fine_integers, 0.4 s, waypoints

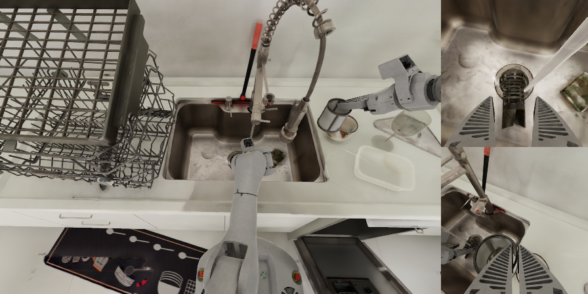R 651 -262 406, 53 31 -79, 50 -87 0, 10. L 582 49 70, 39 8 -92, 22 -98 1, 83. Camera 171 135 931, 51 2 -86, 2 -100 -1
65108,-26180,40626,-27287,-7257,-9256,1008,58184,4857,7005,-30199,-3379,-6309,8332

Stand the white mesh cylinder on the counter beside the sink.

77262,-33973,39402,-27883,-4746,-10499,410,58385,5056,7104,-30154,-3393,-6324,8344
